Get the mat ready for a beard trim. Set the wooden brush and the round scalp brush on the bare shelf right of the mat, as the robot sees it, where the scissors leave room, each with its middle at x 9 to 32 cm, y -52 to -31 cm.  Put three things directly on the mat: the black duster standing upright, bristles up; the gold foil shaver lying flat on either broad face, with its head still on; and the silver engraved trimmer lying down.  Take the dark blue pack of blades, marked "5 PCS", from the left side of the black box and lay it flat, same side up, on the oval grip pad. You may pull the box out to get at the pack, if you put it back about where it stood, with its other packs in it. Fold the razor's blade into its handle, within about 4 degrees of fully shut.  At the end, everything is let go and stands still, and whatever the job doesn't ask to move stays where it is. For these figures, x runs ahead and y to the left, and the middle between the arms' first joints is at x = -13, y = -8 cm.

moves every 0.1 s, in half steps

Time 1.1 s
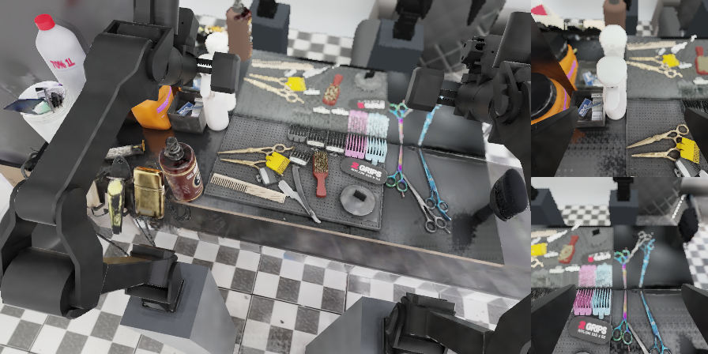C559 R581604361515564576598500481087 L469607380518567572598497478087

R516510489494496499500 L487506484496500501500
R532520475490492500500 L473510469490500502500
R561536455480486500500 L451520440483500505500
R578546442474482501500 L433526419479500506500
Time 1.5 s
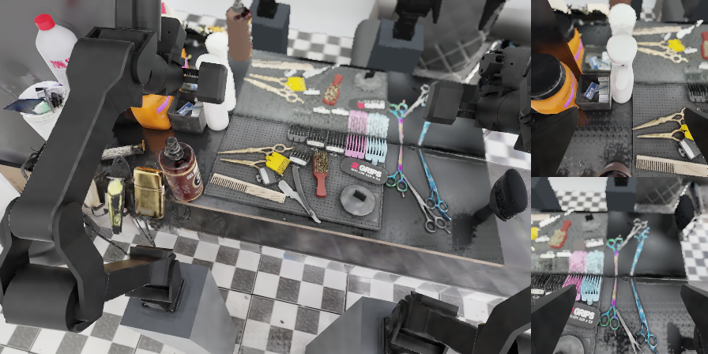C559 R588608356512569571599499484087 L464609374517572568598497478086

R592552431469480500500 L417532400473500507500
R594554428469478500500 L411536391471502508500
R596554428467478500500 L411536389471502510500
R597554426467478500500 L416536394471502510500
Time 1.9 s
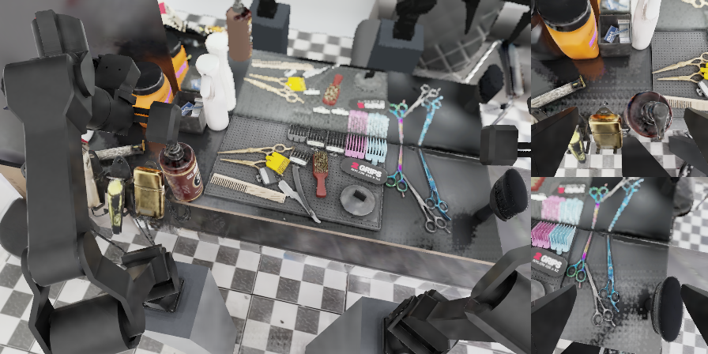C559 R607618341502583556600498499087 L446615353514584553598497478086

R590548431469478500500 L433548417477502507500
R587548434472480502500 L448558435482500503500
R564534453480486500500 L466582460490500502500
R544524467486490501500 L477602474
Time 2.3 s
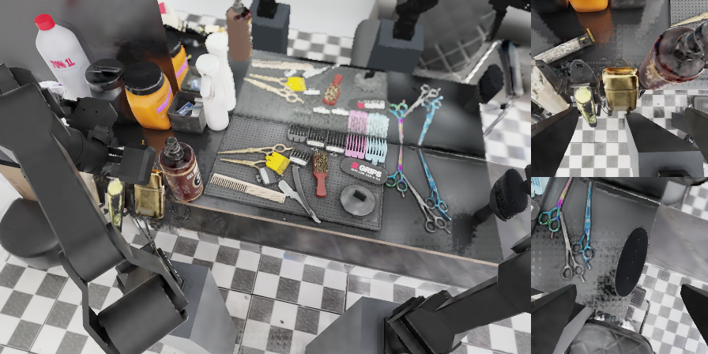C559 R625628328495592538599500514087 L434630338512590541597497478086

R520510486492494502500 L485612485
R505502497 L487608488
L492580491
L493554495
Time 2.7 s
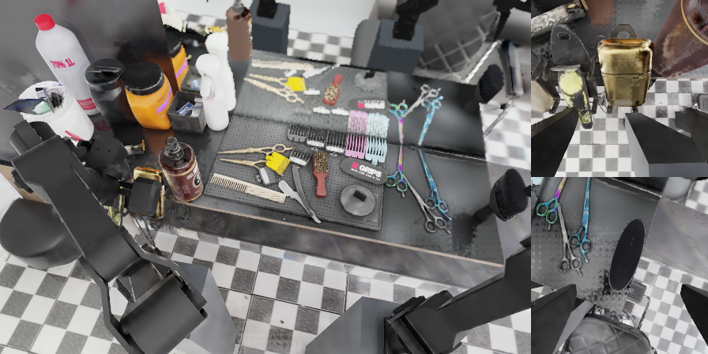C559 R626629327493593535599501516087 L432649335513590541597497478086

L496524499
L498508500
hold
hold
R500520508504514499495
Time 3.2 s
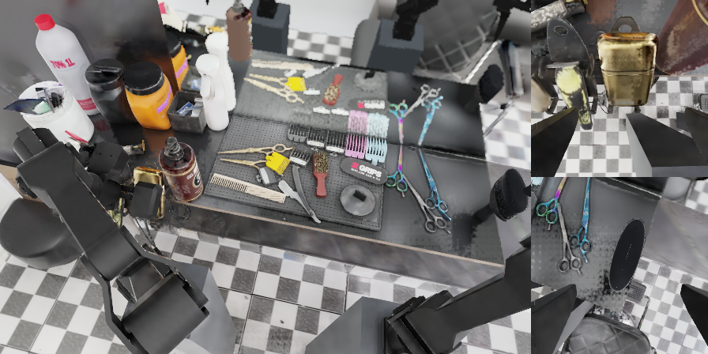C559 R626629327494593536599501515085 L432651335512590542597497478086

R499536515508528498495
R494552522510540500490
R494556524510546500490
R496548519508532500490
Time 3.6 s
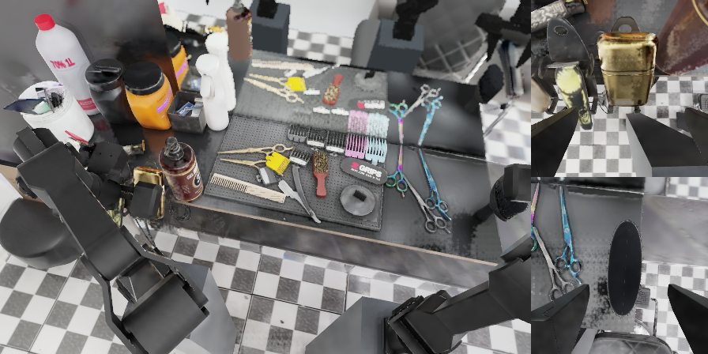C559 R625639332505591542599500488067 L432651335512590542597497478086

R497536515504516499490
R502538518502504498490
R505548524
R504546522500500500493
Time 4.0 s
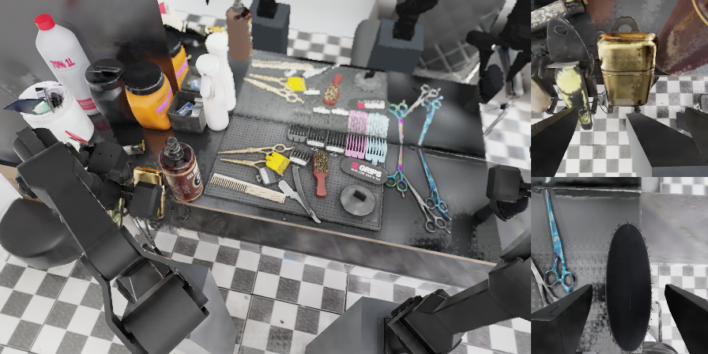C559 R626647335508590542599499484055 L432651335512590542597497478086

R504540520500500500491
R502522510500500500490
R500508502500500500495
R500500500500500500490
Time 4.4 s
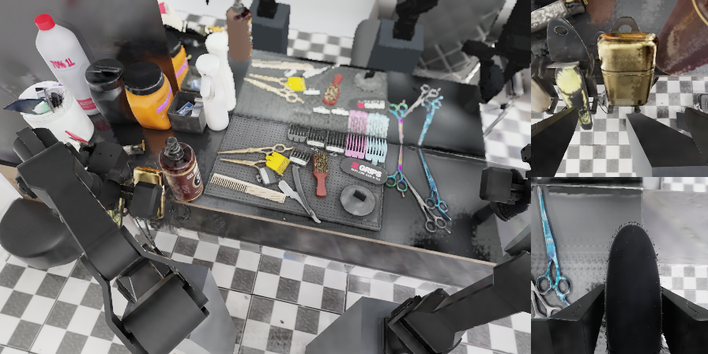C559 R626651337508590542599499484039 L432651335512590542597497478086

R500500500500500502490
R500500500500500500490
R500500500500500500490
R498502498500500500490
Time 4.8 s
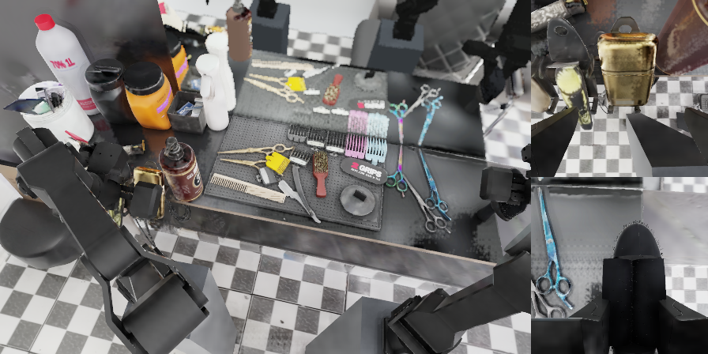C559 R626651337508590543599499484020 L432651335512590542597497478086

R500500500500500500490
R500502500500500500491
R500502500500500500495
R498500500500500500493
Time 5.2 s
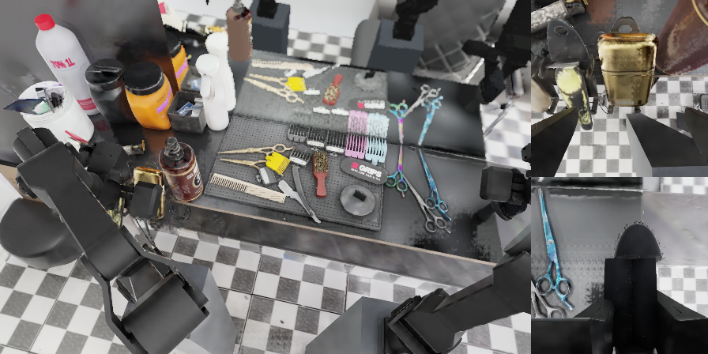C559 R626651337508590543599499484016 L432651335512590542597497478086

R500500500500500500495
R500500500500500500495
R500500498500500500505
hold
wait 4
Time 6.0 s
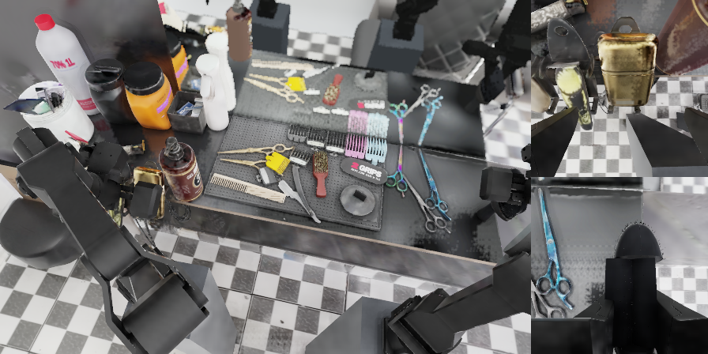C559 R626651337508590543599499484016 L432651335512590542597497478086

hold
hold
hold
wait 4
R500478500
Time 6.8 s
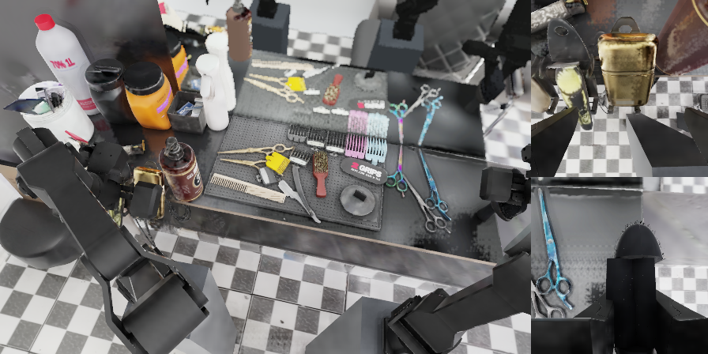C559 R626651337508590543599499484016 L432651335512590542597497478086

R500460500
R498434502
R497418505
R474426513
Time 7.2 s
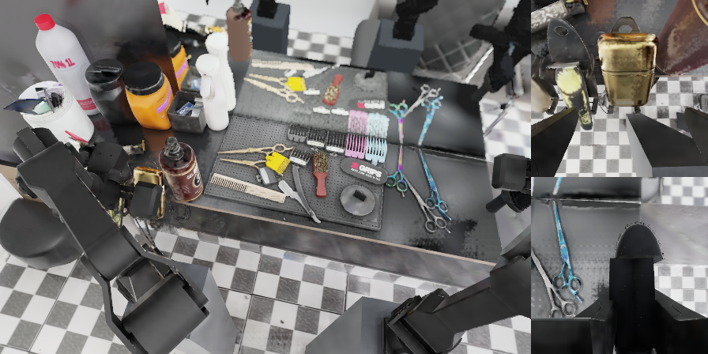C559 R625639337507590542599500484016 L432651335512590542597497478086

R453444520500496500500
R419466534500492500500
R395480545502490500500
R376492553502488500500
